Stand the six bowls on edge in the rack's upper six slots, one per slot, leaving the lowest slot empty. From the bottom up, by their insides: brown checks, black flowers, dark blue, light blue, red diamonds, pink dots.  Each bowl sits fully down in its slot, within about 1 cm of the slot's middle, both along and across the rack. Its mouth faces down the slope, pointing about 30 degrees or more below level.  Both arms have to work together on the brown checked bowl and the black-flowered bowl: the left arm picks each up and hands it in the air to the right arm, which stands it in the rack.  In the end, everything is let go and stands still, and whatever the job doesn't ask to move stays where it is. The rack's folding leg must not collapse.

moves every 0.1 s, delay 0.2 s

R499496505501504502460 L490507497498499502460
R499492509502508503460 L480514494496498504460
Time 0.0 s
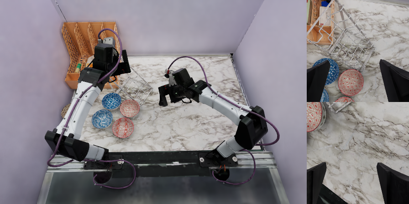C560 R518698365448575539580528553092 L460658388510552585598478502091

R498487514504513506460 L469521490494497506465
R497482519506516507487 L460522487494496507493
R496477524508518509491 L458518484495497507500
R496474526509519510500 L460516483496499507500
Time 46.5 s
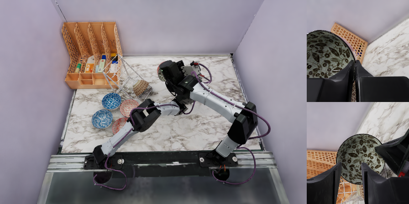C560 R522668395519534592549578460038 L526690406473484595550582528005

R491503518 L500503500
R493507518 L500503500
R493506518 L500503500
R494503517 L500503500
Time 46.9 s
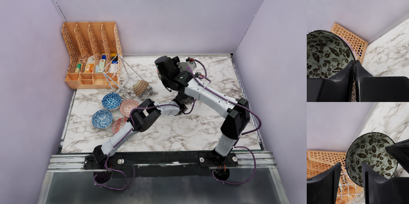C560 R517667400520535592549578460039 L526690406473484595550582528005

R494500515502502501500 L500502500
R495497513503501501500 L500502500
R495496512503501502500
R494495512503501502500
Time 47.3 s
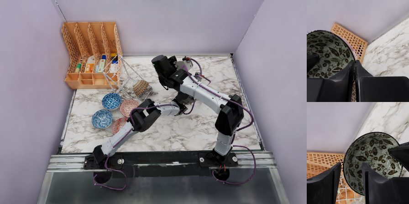C560 R515670404521536591549576459039 L526690406473484595550582528005

R494495512503501502500
R497493507503501501500
R500492502503501501500
R501491501503501501500
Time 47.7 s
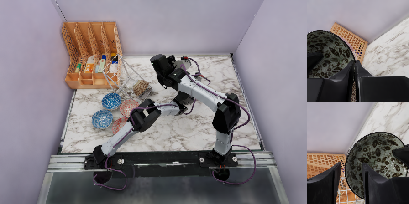C560 R514672406522535591549577458039 L526690406473484595550582528005

R501491501503501501500
R501491502503501501500
R501491501503501501500
R501491501503501501500
R502492501
R502493500
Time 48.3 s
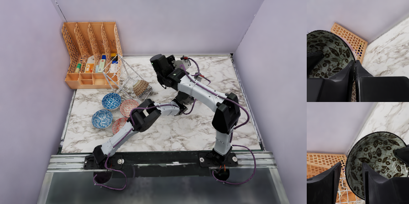C560 R513672407522535591549577459039 L526690406473484595550582528005

R502495500
R502496499
R502496499
R501497499
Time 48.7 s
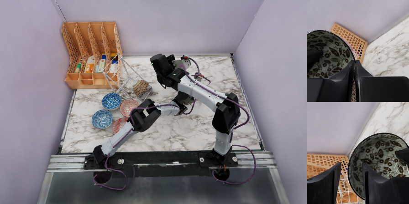C560 R513671407522534592548578460039 L526690406473484595550582528005

R501497499
R501497499
R501498499
R501498499
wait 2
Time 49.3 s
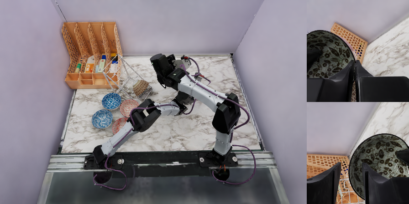C560 R514670407522533592548578460039 L526690406473484595550582528005

hold
R500502500
R500502500
R500502500
R500502500
hold
R500502500
hold
R500502500499499500461
R500502500499499500461
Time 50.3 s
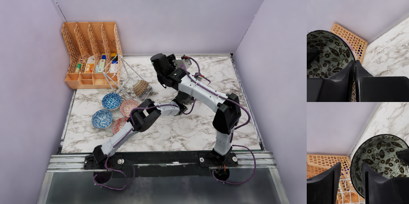C560 R514669407522533592548578460039 L526690406473484595550582528005

R500502500499499500473 L501500500500500500540
L500500500500500501540
L500499500500500500535
R498498501
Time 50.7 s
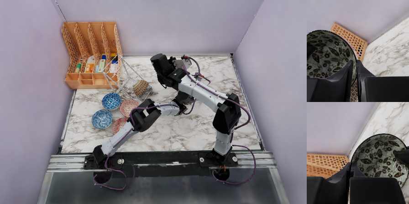C560 R514670407522534592549577460005 L526690406473484595550582528009

R498498501
R498497500
R498497500
R499497500 L505496492
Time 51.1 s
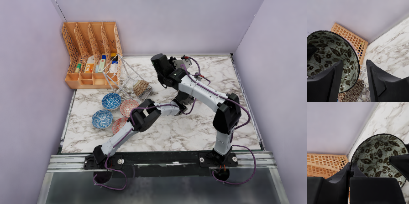C560 R514670407522534591549577459005 L526690406473484595549583528044

R499496501 L511492484
R499496501 L517486474
R499496501 L523481464
R499496500 L520482469
R496493503502499504496 L504491467499503496500
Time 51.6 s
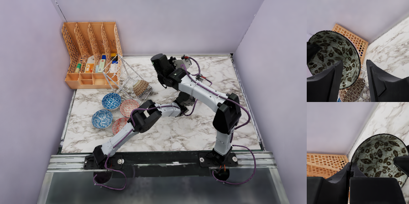C560 R514670407522534591549577459005 L528690404474484595548583527044

R494491505503497507496 L487503466498506495500
R492489506503496509496 L478508465497508495500
R490484509504495513496 L472489465500509486500
R488481511504493516496 L472476465503511479500
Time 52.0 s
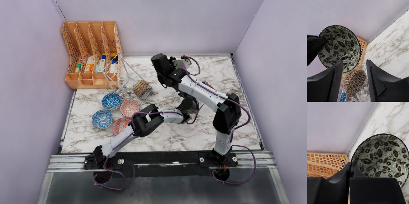C560 R513670407521535592549578460005 L533689392479485597547585524044

R486477512505492519496 L472477463503513478500
R483472512506491521496 L472479465503514480500
R481468511507490522496 L471482469503514482500
R480464510508490523496 L471482471502514483500
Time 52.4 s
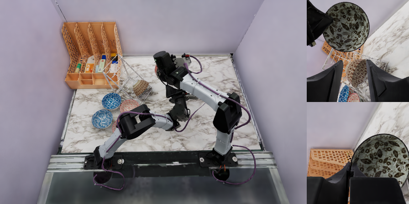C560 R511669410511536593542583463005 L521689381487489599555582516044

R479461509509490524496 L470479473502514483500
R480459508509490524496 L470476474502514483500
R479457507510490524496 L471476475501514484500
R479458504510490525496 L471476478500513486500
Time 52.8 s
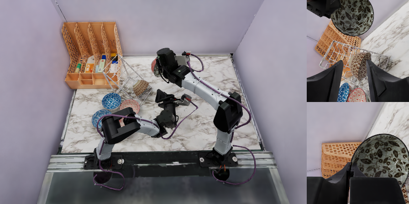C560 R507666413499535594532589467005 L510685372497489599565575510044

R479457502511490525496 L472476481500512487500
R479458500511490525496 L472477483500512489500
R478464494512490525496 L473476487499511490500
R479469489512491525496 L473476490499510491500
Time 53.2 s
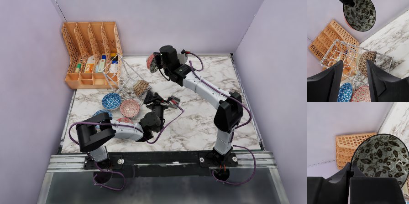C560 R503661414488531594520594472005 L500677366505487599575566505044

R478471485513492525496 L474474493498509491500
R478473481514493525496 L474476498498507492500
R477474477515493525496 L474478502497506494500
R475476472516493525496 L475479503496506495500
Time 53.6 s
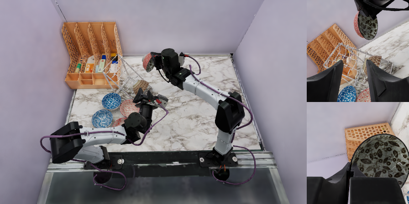C560 R498661414478523595505597478005 L490663361513483598585553498044

R480472478514494521496 L486489503496505498500
R484471480514495520496 L487483502497505496500
R488472480513496520496 L487477503497505494500
R489479478513497520496 L480469504497504492500
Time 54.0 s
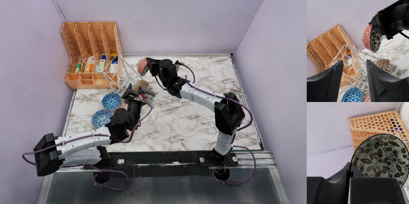C560 R492664408471514595494598484005 L481656361515482597588547495044

R490481480510497517496 L483472502498503492500
R491479481510497516496 L483472501498503492500
R493478484510498516496 L485476501497504494500
R494485484510498515496 L479471503496504493500
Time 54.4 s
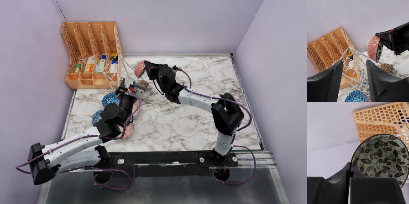C560 R489665403468506595485598489005 L475646361516481597591540493044

R495487486508499513496 L483474501498503493500
R494488488507498511496 L483472499498504492500
R494490490506498511496 L484475499497504492500
R495494490505498510496 L479469500496504491500
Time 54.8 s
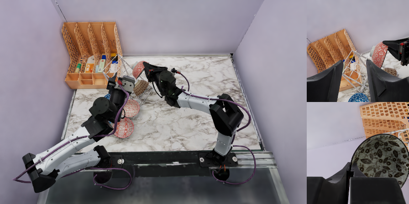C560 R488664400467499594478597494005 L468638361516480597594534492044

R495497491504498508496 L476463498496504490500
R494498492503498507496 L476461495497504489500
R494498494502498506496 L478464494496505489500
R495498495502498506496 L479467494495505489500
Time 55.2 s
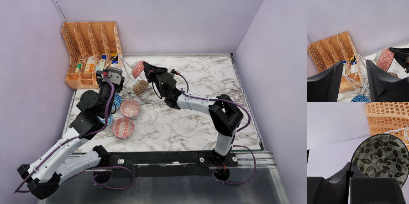C560 R488663399467494594474597497005 L460627362515480597596526491044

R495500495502498505496 L480468493495505489500
R494500495502498505496 L483470493495505489500
R494500496502498504496 L493483497494505492500
R495501498501499503496 L496489500493505494500
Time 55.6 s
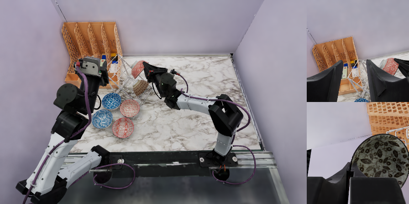C560 R488662398467493594472596498005 L450613359513477597598515491044

R498501499 L498493501493504495500
L494490500495502494500
L494488498497502494500
L495489497498502494500
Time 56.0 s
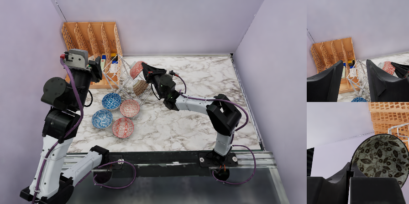C560 R486662397466491594469595498005 L447607358514480597599510488044

L495489498498501495500
L497490499498501495500
L497491500498501496500
L496492500498500496500
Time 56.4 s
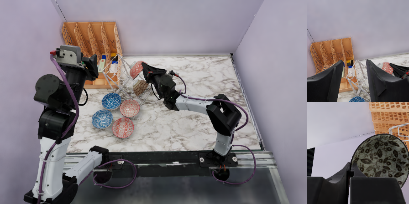C560 R486662397467490594469595499005 L446604357514480597599506487044

L495492500498500496500
L496493499499500496500
L497495500499500497500
L499497500
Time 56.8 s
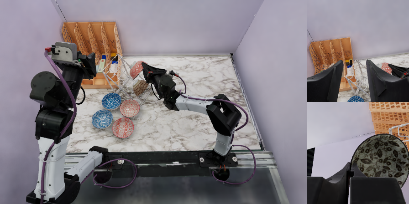C560 R486662397467490594469595499005 L445602356514481597599504487044

L499497500
L498496501
L498495501
L498495501
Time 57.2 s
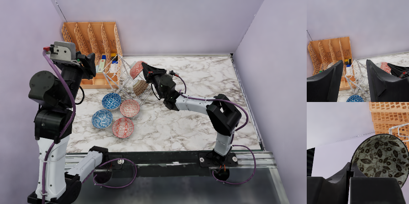C560 R486662397467490594469595499005 L445602356515482597599503486044

L498497501
hold
hold
hold
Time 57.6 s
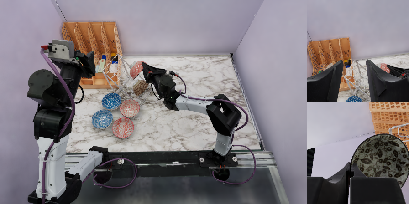C560 R486662397467490594469595499005 L444601356514482597599501486044

hold
hold
hold
hold
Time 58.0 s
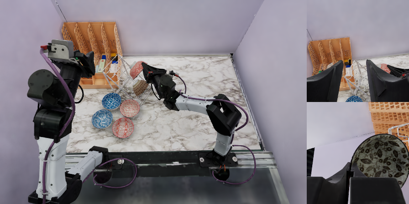C560 R486662397467491594469595499005 L444601356514482597599501486044

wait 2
R499509501501499501496
R497520502501499502496
R495534503502499504496
R493546504503499505496
R495536503502499505496
R496531501504498507496
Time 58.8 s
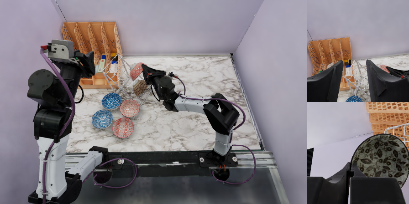C560 R486668398467491594469595498005 L444601356514482597599501486044

R496522500506498510496
R497514499506498509496
R496521501505498508496
R495518501504499508496
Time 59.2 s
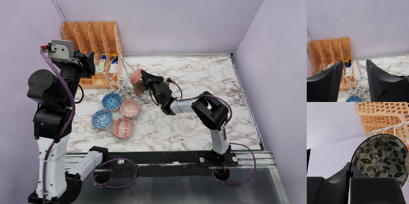C560 R484680399467489594467594499005 L444601356514482597599501486044

R497521500504499506496
R498523499503499505496
R499523498
R500525498500499499496
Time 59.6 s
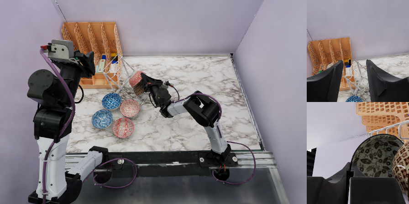C560 R484685400467484593460592502005 L444601356514482597599501486044

R499527499498499497496
R498530499497499494496
R498529500496499494514
R498528500496499494509
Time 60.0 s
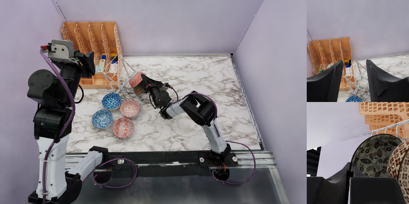C560 R484687399468479592456590505005 L444601356514482597599501486044

R498528500496499493508
R498525500496499494500
R498519500497499495500
R498515500498499496500
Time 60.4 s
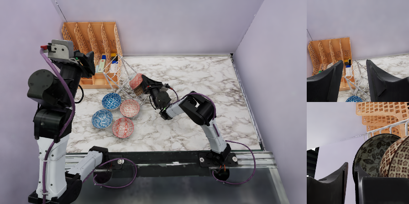C560 R484690399468481593458590504014 L444601356514482597599501486044

R498517500496499491505
R499519500495498485505
R499516499494497481509
R499512499493497478507
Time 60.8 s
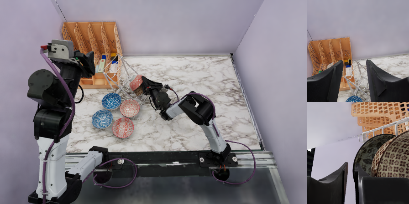C560 R484693399467484593461592502015 L444601356514482597599501486044

R503513496493497481506
R510514494494497485500
R521514490495498489500
R528513488496498490500
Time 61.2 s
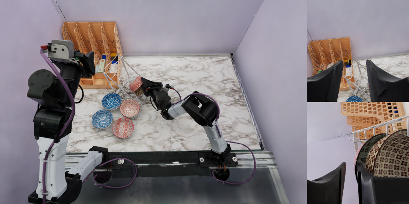C560 R484696398463492593473596497022 L444601356514482597599501486044

R522509492497499491500
R521505492496498488500
R518501492495498486500
R518501491494498485500
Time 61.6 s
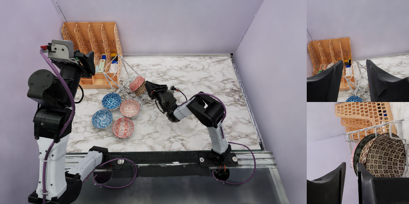C560 R491699394461498592480598494022 L444601356514482597599501486044

R518488493493498484500
R517481493492498481500
R513488494492498483500
R510497496494499487500
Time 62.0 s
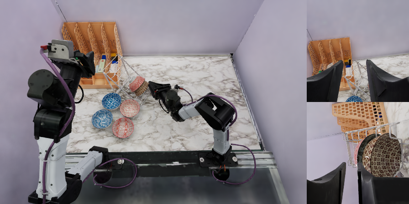C560 R495696392460505591489599490022 L444601356514482597599501486044

R505511499494499490500
R503519501494499491500
R503514502496500493500
R503509502497500495500
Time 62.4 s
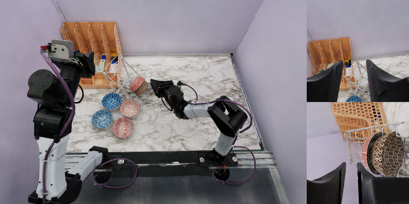C560 R497691391459510591497599488022 L444601356514482597599501486044

R502505502498500496500
R501501501
R500498501
R499494501
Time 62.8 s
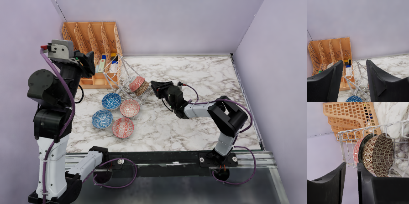C560 R498695391459516590503599484022 L444601356514482597599501486044

R499492501
R499491501
R500493501
R500494501
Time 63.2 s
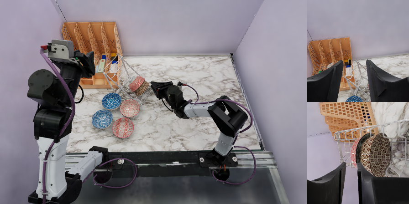C560 R498695391459517590504598483022 L444601356514482597599501486044

R500495500
R500495500
R500496500
R500496500
R500496500
R500497500
R500498500
hold
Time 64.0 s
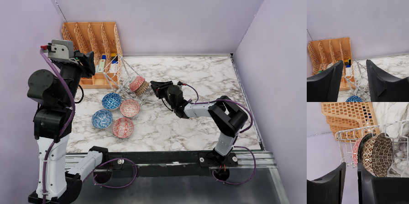C560 R498695391459516590504599484022 L444601356514482597599501486044

hold
R498497497502498497524
R497495493504495494524
R493492488507491488517
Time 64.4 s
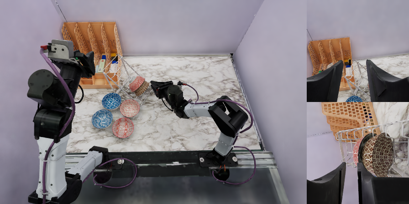C560 R498694391459516590504599484025 L444601356514482597599501486044

R490492483508487483500
R485496481509484479500
R482502480509483476500
R478508480509482475500
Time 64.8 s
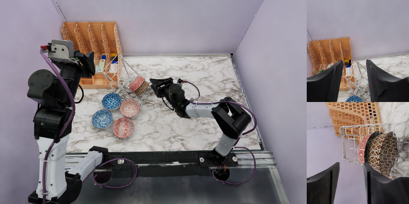C560 R497689389455512588511599492044 L444601356514482597599501486044

R477512480508482474500
R474514478509481474500
R472513478509480474500
R472514478510480475500
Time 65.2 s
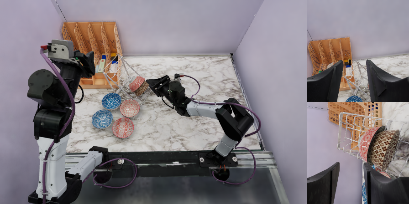C560 R493687386445512583530595506044 L444601356514482597599501486044

R472516480510480475500
R472520480510480475500
R471525481510480474500
R470531482510480474500
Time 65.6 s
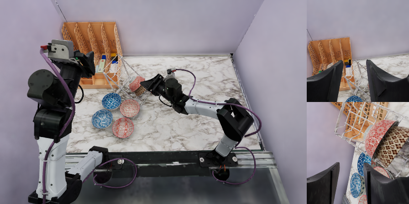C560 R486684382434513574544587524044 L444601356514482597599501486044

R470538483509480473500
R470543483509479473500
R471542483509479473500
R471541483510479474500
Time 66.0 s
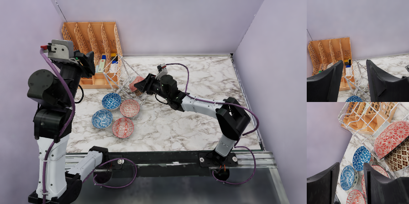C560 R479682379426514566551575542044 L444601356514482597599501486044

R471540482510479475500
R471541482511478476500
R472543482511478476500
R473543483511478476500
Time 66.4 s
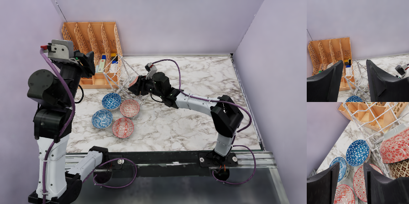C560 R470685377418521553555556562044 L444601356514482597599501486044

R473543482511478477500
R473543482511478477500
R474544481511477478500
R475546481511477478500
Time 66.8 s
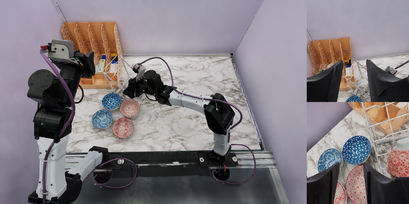C560 R463687375414527543551539577044 L444601356514482597599501486044

R476547481511477478500
R477547481511477478500
R477547481511476478500
R478548480511476479500
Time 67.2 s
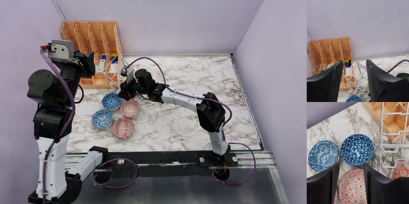C560 R454691373411534530537517591044 L444601356514482597599501486044

R480549480511475479500
R482552479511475479500
R482552478511475479500
R484553478510476480500
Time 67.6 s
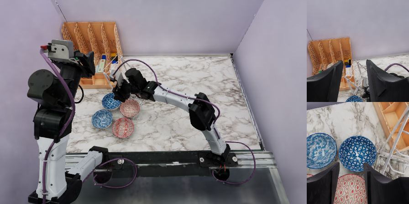C560 R447693372411541520522500597044 L444601356514482597599501486044

R487552478509478481500
R492551479506481482500
R496549480504484484500
R498546482502487486500
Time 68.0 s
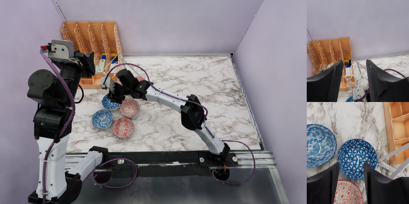C560 R440699370414549509500481598044 L444601356514482597599501486044

R499544482501488487500
R498543483500489488500
R497542483500489488500
R497542482500489488500
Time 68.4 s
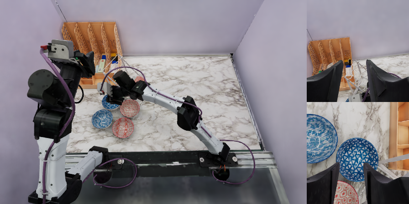C560 R438702369417555505489474596044 L444601356514482597599501486044

R499540482498491489500
R502539482496493490500
R503536483495495491500
R502534485494496492500
